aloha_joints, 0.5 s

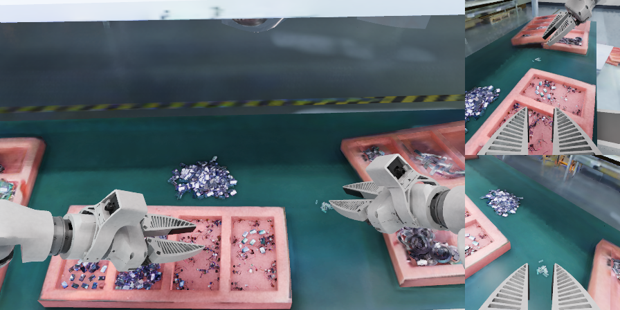R joints -91 -31 3 -143 -24 -74 67, 498 -187 95, 59 39 -71, 66 -74 15, 37. L joints 118 80 -18 -127 -50 22 -39, 405 121 107, 30 -74 -60, -93 -36 -2, 38. Camera 10 46 796, 66 -1 -75, -3 -100 -1
[2.063, 1.392, -0.321, -2.210, -0.876, 0.379, -0.675, 0.32, -1.582, -0.535, 0.044, -2.489, -0.423, -1.288, 1.172, 0.31]

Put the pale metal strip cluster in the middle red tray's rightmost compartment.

[2.169, 1.194, -0.471, -2.103, -0.734, 0.319, -0.911, 0.33, -1.370, -0.692, -0.065, -2.252, -0.211, -1.248, 1.180, 0.32]
